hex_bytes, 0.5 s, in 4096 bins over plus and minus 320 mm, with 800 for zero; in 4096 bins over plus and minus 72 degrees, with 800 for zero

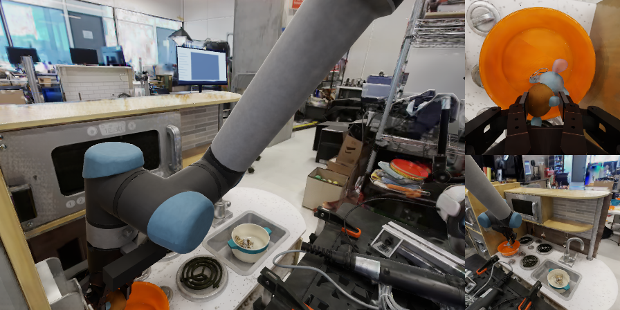R -204 415 295, -14 99 -1, -56 -9 -82, 36. Camera 572, 2 37 93, 100 -5 0

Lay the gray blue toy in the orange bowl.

7FF80081F800800800FEB
